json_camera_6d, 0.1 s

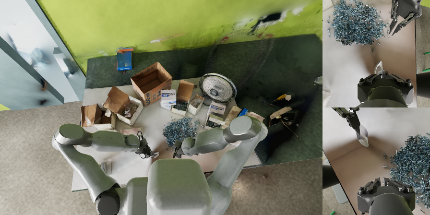R 112 345 1197, -18 41 89, 37 -82 45, 13. L -51 348 1187, 47 44 77, 30 74 -61, 2. Camera 1288, 1 -45 -89
{"right": {"position": [0.112, 0.345, 1.197], "rotation": [-0.912, -0.410, -0.002, 0.365, -0.816, 0.448], "gripper": 0.013}, "left": {"position": [-0.051, 0.348, 1.187], "rotation": [0.829, -0.515, -0.216, 0.300, 0.737, -0.605], "gripper": 0.002}}

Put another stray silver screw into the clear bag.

{"right": {"position": [0.147, 0.351, 1.204], "rotation": [-0.894, -0.444, 0.068, 0.427, -0.795, 0.431], "gripper": 0.014}, "left": {"position": [-0.051, 0.348, 1.186], "rotation": [0.829, -0.516, -0.216, 0.301, 0.736, -0.606], "gripper": 0.000}}
